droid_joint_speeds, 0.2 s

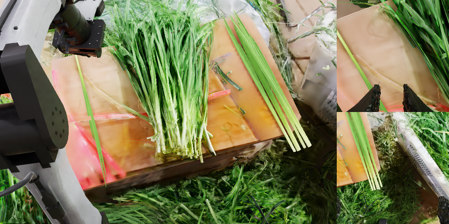R joints -12 76 99 -85 -6 -13, 270 -248 309, 46 2 -89, 3 -100 0, 94. L joints 9 115 99 -63 3 14, 424 273 113, 19 -2 -98, -9 -100 0, 24. Camera -7 16 688, 43 12 -89, 5 -99 -10

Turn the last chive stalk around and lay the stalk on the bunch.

[0.00, 0.00, 0.00, 0.00, 0.00, 0.00, 0.00, 0.23, 0.23, 0.10, 0.15, -0.03, -0.45, 0.73]
